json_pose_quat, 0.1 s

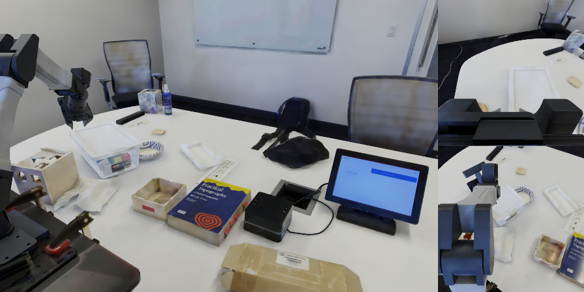R 444 343 207, 27 74 -61, 94 -34 0, 42. Camera -145 -630 615, 77 45 -44, 50 -86 0
{"arm": {"position": [0.444, 0.343, 0.207], "rotation": [0.254, -0.736, -0.513, -0.360], "gripper": 0.042}}

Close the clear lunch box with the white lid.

{"arm": {"position": [0.446, 0.342, 0.226], "rotation": [0.261, -0.727, -0.513, -0.375]}}
